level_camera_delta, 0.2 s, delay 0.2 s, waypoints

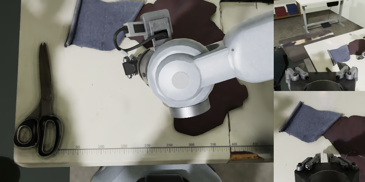R 68 698 213, -12 93 36, 95 0 31, 18. L -225 497 139, 33 58 75, 92 0 -40, 90. Camera 720, 10 98 19, 99 -10 0

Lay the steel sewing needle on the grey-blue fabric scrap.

R500503501500499500501
